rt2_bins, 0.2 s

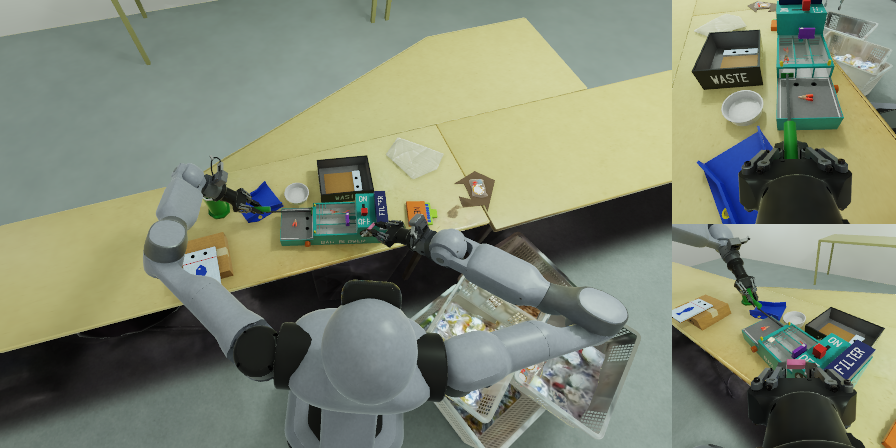R 449 -43 199, 48 65 -58, 80 -60 -1, 30. L 555 367 84, 5 -66 -75, -100 -10 2, 20. Camera -95 41 1249, 46 3 -89, 6 -100 0

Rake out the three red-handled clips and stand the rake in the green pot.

0 128 128 128 128 128 128 255 129 121 128 128 128 128 255
